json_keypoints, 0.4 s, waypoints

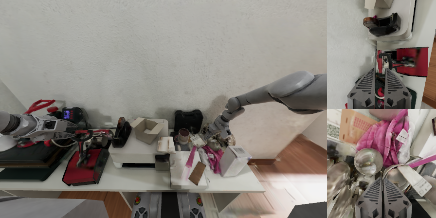R 442 -309 57, 14 27 -95, -33 92 21, 3. L 267 527 313, 64 5 -77, -77 -5 -64, 36. Base. Camera -116 25 703, 84 2 -54, 1 -100 -1
{"right": {"points": [424.7, -341.1, 171.0, 446.0, -320.1, 54.2, 438.2, -298.4, 59.1]}, "left": {"points": [190.8, 520.7, 405.3, 245.9, 525.6, 295.2, 288.8, 528.6, 331.0]}, "base": [0.0, 0.0, 0.000]}

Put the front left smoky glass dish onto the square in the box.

{"right": {"points": [425.4, -342.6, 172.0, 445.9, -319.0, 55.7, 439.5, -300.6, 60.0]}, "left": {"points": [190.9, 520.6, 405.3, 245.5, 525.6, 294.7, 289.4, 528.6, 331.4]}}
